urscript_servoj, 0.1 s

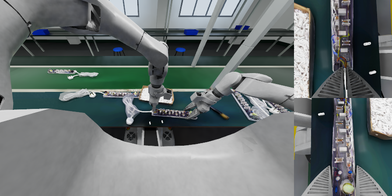R joints -104 -79 5 -123 12 -31 67, 97 -279 19, 4 34 -94, 99 -10 0, 62. L joints -24 6 121 -104 -89 58 -11, 117 -26 45, 0 1 -100, -99 11 0, 6. Base. Head 0 48. Camera -236 26 568, 67 0 -74, 0 -100 0
servoj([-1.8164, -1.3788, 0.0792, -2.1387, 0.2043, -0.5469, 1.1773]) # right
rq_move(123) # right
servoj([-0.4106, 0.1062, 2.1130, -1.8098, -1.5586, 1.0164, -0.1986]) # left
rq_move(243) # left
set_base([0.000, 0.000, 0.0000])
set_head([0.0000, 0.8312])

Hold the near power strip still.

rq_move(145) # right
servoj([-0.4072, 0.1045, 2.1135, -1.8057, -1.5569, 1.0159, -0.1986]) # left
rq_move(252) # left
set_base([0.000, 0.000, 0.0002])
